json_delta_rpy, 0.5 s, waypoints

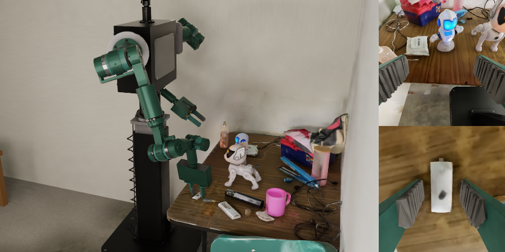R 254 -121 18, 7 25 -97, 97 -25 0, 44. L 145 304 212, 82 0 -58, 0 -100 0, 80. Base. Camera 694 -1680 936, -28 90 -34, 96 30 0

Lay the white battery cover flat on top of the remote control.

{"right": {"position": {"x": -0.5, "y": 0.2, "z": -2.9}, "rotation": {"roll": 0.0, "pitch": 0.0, "yaw": 0.1}, "grip": 0.53}, "left": {"position": {"x": -0.5, "y": 0.4, "z": -0.9}, "rotation": {"roll": 0.0, "pitch": 0.0, "yaw": 0.1}}, "base": {"forward": -0.1, "left": 0.0, "turn_left": 0.0}}
